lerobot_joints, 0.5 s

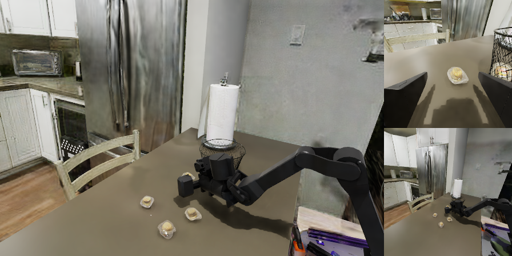R joints -2 121 69 34 24 7, 566 -95 52, 85 -45 -26, -47 -88 0, 82. Camera 249 542 496, 43 -83 -35, -88 -48 6
{"j1.pos": -2.4, "j2.pos": 120.5, "j3.pos": 69.5, "j4.pos": 34.1, "j5.pos": 24.4, "j6.pos": 7.3, "grip.pos": 95}

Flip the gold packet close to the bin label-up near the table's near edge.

{"j1.pos": -3.1, "j2.pos": 125.2, "j3.pos": 73.2, "j4.pos": 35.5, "j5.pos": 24.7, "j6.pos": 6.9, "grip.pos": 96}
